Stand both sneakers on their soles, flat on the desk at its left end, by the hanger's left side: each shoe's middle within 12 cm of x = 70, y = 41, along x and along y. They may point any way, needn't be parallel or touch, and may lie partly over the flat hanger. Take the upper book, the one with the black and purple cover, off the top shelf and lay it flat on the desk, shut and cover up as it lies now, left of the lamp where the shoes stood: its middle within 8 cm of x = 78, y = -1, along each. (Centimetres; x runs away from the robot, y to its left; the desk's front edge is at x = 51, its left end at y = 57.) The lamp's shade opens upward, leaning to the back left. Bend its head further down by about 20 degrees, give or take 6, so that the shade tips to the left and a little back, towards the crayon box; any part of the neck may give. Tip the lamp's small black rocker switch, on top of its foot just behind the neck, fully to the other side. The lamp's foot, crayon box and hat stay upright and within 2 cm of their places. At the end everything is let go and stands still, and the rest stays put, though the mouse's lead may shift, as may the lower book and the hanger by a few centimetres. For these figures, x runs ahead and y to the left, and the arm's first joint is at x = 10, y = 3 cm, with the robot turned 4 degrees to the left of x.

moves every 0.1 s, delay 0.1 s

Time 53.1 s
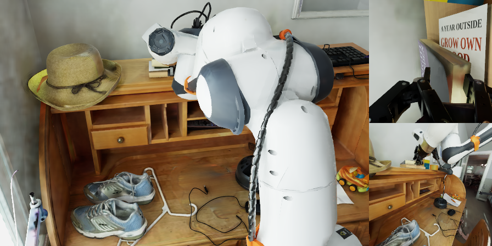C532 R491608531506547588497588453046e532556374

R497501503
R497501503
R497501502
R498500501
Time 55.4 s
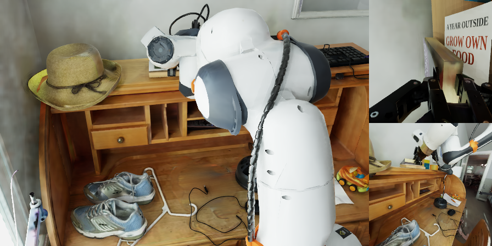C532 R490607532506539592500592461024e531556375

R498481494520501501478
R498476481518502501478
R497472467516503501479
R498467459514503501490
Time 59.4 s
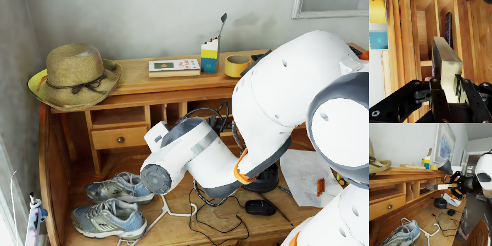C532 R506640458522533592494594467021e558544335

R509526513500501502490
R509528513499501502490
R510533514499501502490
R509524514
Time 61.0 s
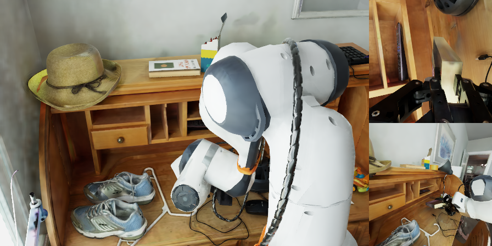C532 R520682471522547586490588454021e533551364

R511511547
R511509550502500501490
R513509555
R510505548
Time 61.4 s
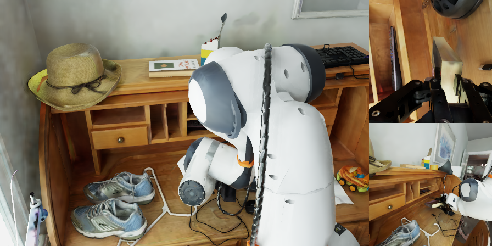C532 R525689480522548585490588453021e529556373

R511505550502500501490
R510506551
R511506553502499502490
R509504549
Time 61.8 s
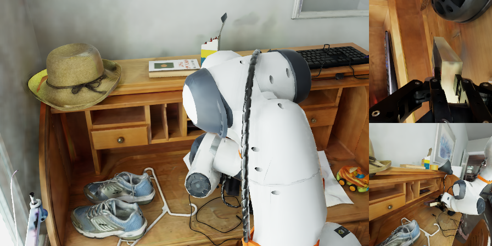C532 R529693490522550584489587452021e527562381

R507506543
R503506537503499501490
R499505532503499501490
R497503529503499501490
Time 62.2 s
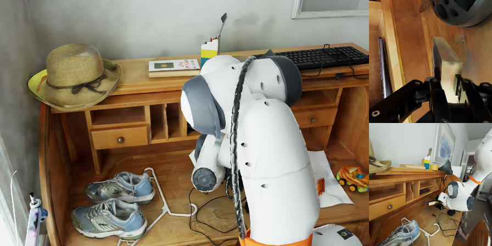C532 R533698498522551583489586451021e526568388

R496501525503499501490
R495499522504499501490
R495498519504499501490
R495498518504499501490
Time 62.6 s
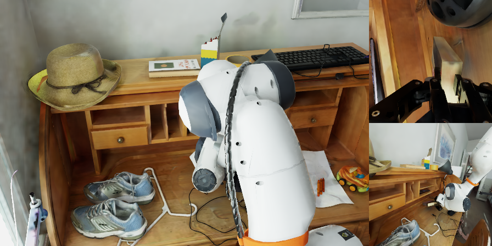C532 R534702501522551583489586450021e525571391

R495497518504499501490
R495497518504499501490
R495496516504499501490
R495496515504498501490
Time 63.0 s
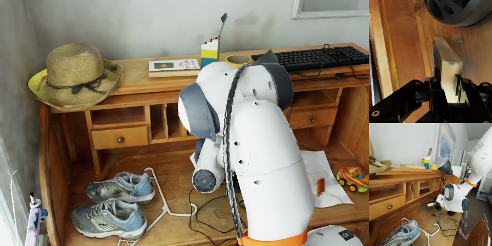C532 R534704502522551583488586450021e524573392

R495495514504498500490
R495495513504499500490
R495495513504499500490
R495495513504499500490
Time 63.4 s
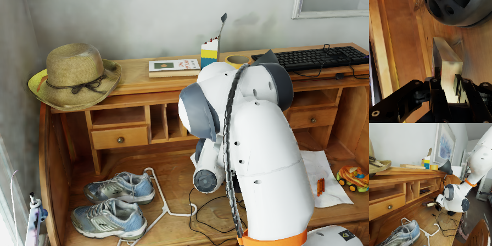C532 R534704503522551583488586450021e524573393

R496495512503499500490
R497494510
R499494506
R501494503
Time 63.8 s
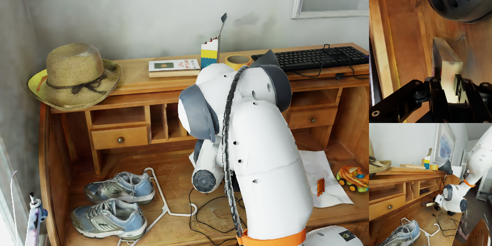C532 R532704505521550584489587452021e524574394

R501494501
R501495500
R501496499
R500497498
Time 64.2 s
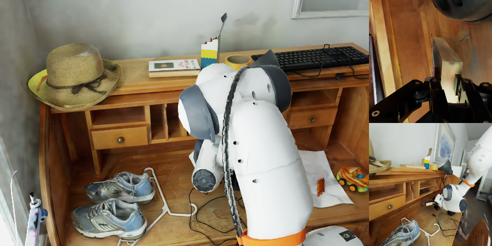C532 R532703506521549585489587453021e524575394

R500497498
R500497498
R500497498
R500497498
R501498497
R501500497
R501500497
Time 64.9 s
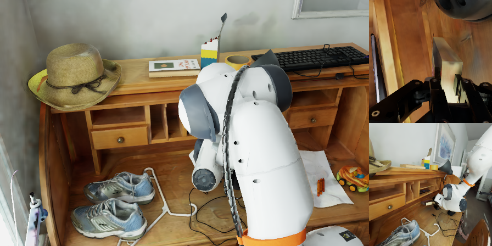C532 R532703507521548585488588453021e524574394

R501501498
hold
hold
hold
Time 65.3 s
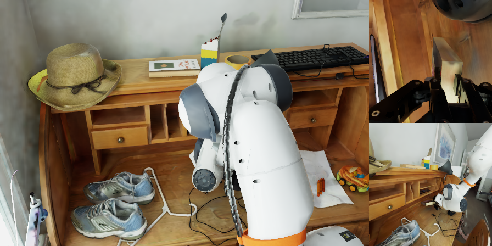C532 R532703506521549585488587453021e525574393

hold
R500505499500500500536
R499510499500500500536
R499514498500500500535
R499519497500500500525
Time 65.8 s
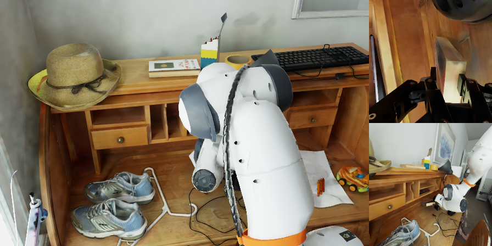C532 R532703506521549585488587453036e525574393

R500524497500500500515
R500527498500500500505
R500529499
R500529500
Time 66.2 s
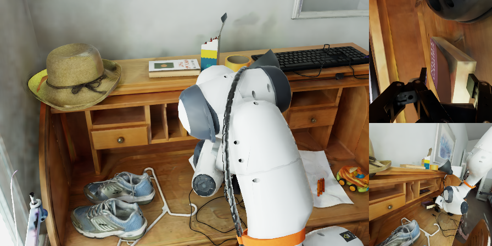C532 R532706504521548585489588453056e524575394

R499528500
R499528501
R497524495
R496520490
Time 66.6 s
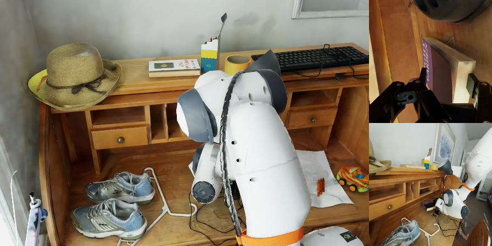C532 R532711503521548585489588453056e523578396

R495515485
R495511482
R496508482
R497504486
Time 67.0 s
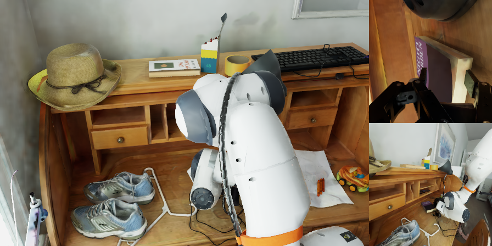C532 R531714499521548585489588453056e523579396

R497502487
R497501487
R496502486
R496503486
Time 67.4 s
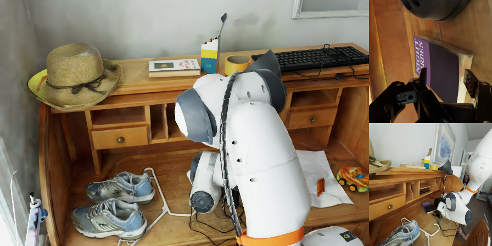C532 R530714497520548585489588453056e523577395

R497504486
R498504487
R499504490
R499504493
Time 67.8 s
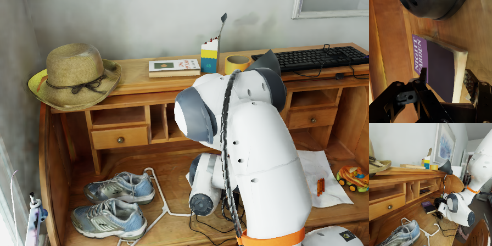C532 R529714494520548585489588453056e522576394

R499504495
R499504496
R500505496
R500505496
R500505496
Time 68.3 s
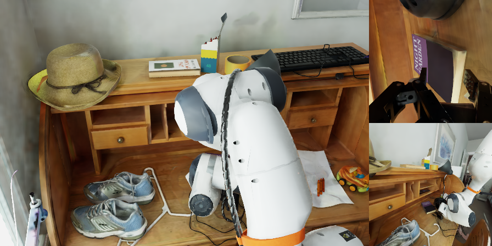C532 R529714493520548585489588453056e522576394

R501504498
R502503500
R502503501
R503502501
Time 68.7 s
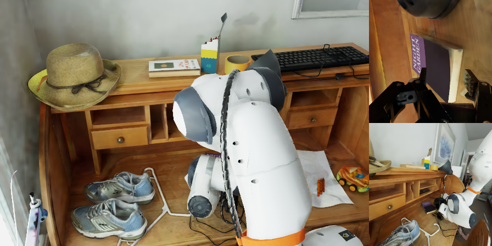C532 R528714492520548585488588453056e522576394

R502503501
R501503501
R500502501
R499501502
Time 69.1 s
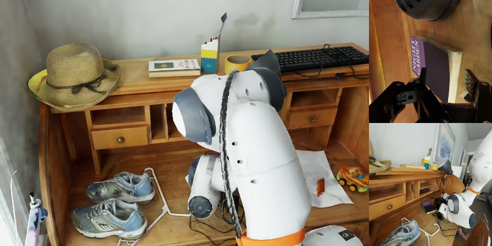C532 R529715492521548585488588453056e521576394

R499500502
R499500502
R499500502
R499500502
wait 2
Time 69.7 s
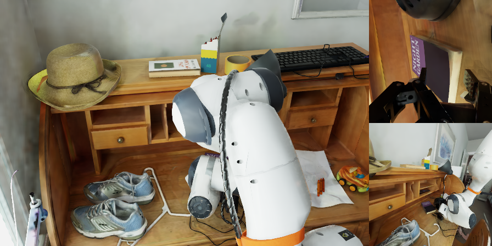C532 R529715492521548585489588453056e521576394

hold
hold
hold
R500479497500500500460
R500457494500500500460
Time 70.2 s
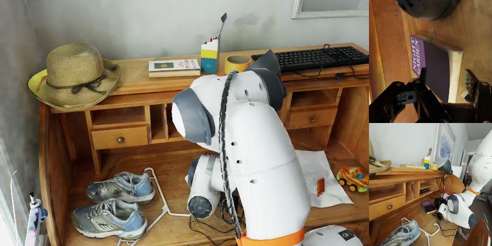C532 R529715492521548585488588453055e521576393

R506437494499500500460
R512425491498500500460
R519435491497507500469
R523451491496514501479
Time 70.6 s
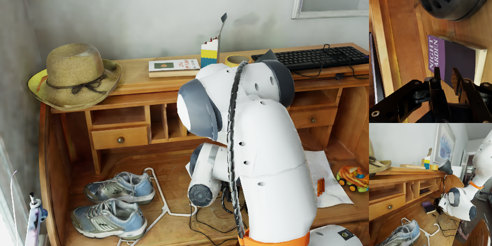C532 R530701495522547586487588455016e524569389

R524470493495519501490
R524483497495520501500
R526490502495521501500
R528492508495521501500
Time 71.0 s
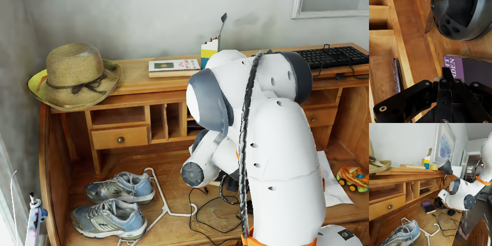C532 R539691495539549578476587458001e528563383

R530493513495521501500
R531495517495521501500
R533497519496521501500
R534498520496521501500
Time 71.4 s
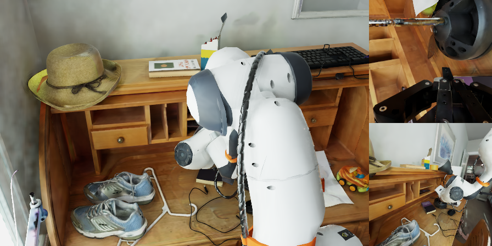C532 R547688497555553564463585462001e528564385

R525499515497514500500
R523499515497513500500
R521499513497513500500
R521498513496513500500
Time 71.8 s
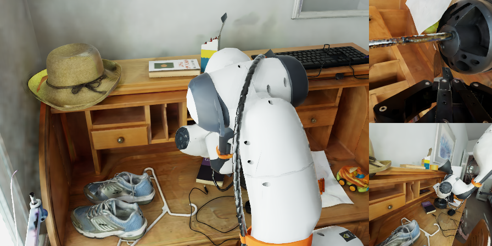C532 R555688501565555552455583469001e528567388

R514499511497509499500
R512499510497507499500
R511500508497506499500
R511499508497506500500
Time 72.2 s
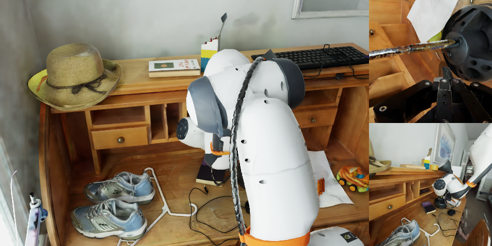C532 R560687504571556543451583473001e528570391

R510498508497506500500
R510498508497506500500
R510498508497506500500
R509499507497505500500
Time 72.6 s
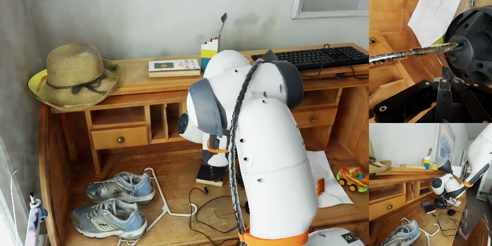C532 R563687505573556538449582476001e529572393

R507499506497503500500
R504499504
R503499503
R502499502
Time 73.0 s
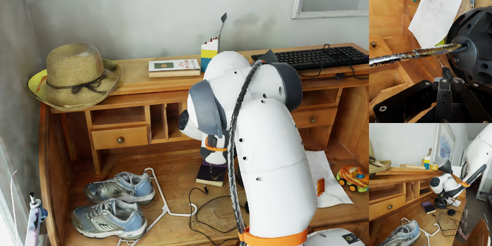C532 R564687506575557535447582478001e529573394

R502498502
R502498502
R502498502
R501499501
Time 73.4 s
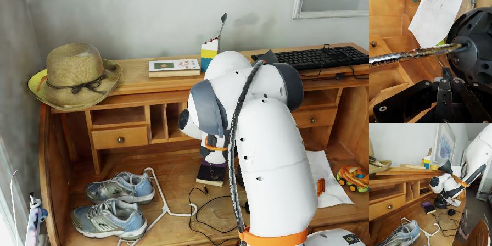C532 R565687507575557534448582477001e529573395

hold
hold
hold
hold
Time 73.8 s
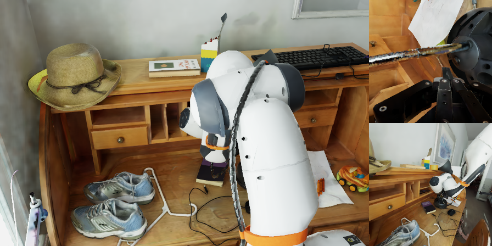C532 R565687507575558533448582476001e530573395

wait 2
R508508503500502500500
R516517507
R516517508
R517521510501502500500
R515522512501502500500
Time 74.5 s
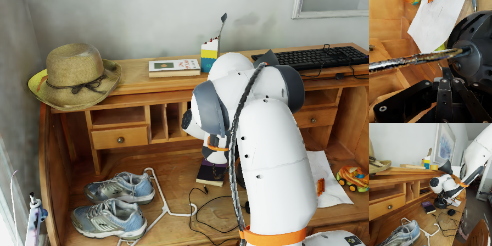C532 R568690507576557531448582477001e531575397

R513521513
R510518512502501501500
R506517511
R503516509
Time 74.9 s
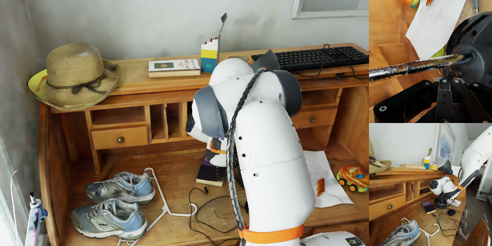C532 R573694508577557529448582477001e531579400

R501515508
R500513507503500502500
R500513507503500502500
R500513507503500502500
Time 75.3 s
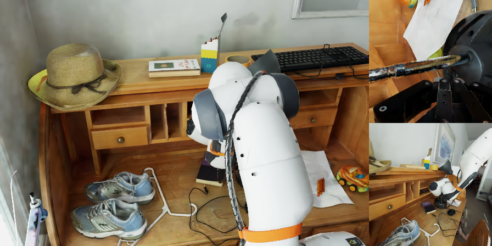C532 R573697509578556528448582477001e531582402

R500514507503499502500
R500513506503499502500
R500510506503499502500
R500507506503499502500
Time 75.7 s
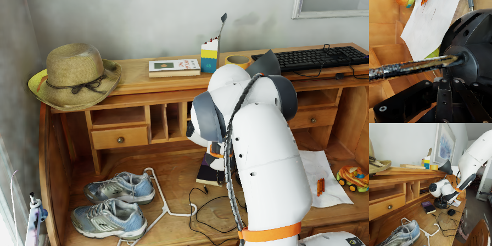C532 R573700509578556528448583477001e531584403

R500506506503499502500
R500505506503499502500
R500505506503499503500
R500505505502499502500
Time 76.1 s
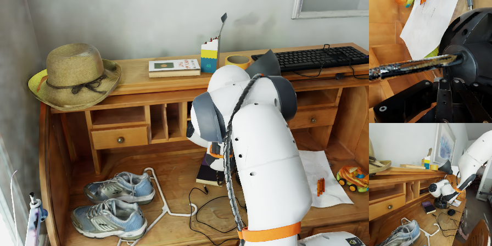C532 R573700510577557528448582478001e531584403

R500505504
R500505502
R500505502
R500505501
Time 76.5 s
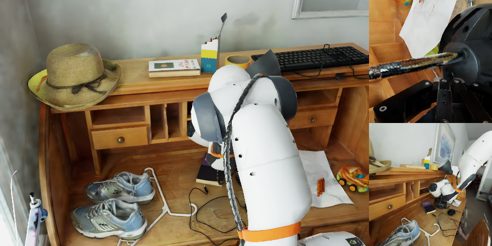C532 R573700510577557529447582479000e531584403

R500504501
R499504500
R499505500
R499504500
R499504500
R499504500
R499504500
R498492499
R497479499
R482463490
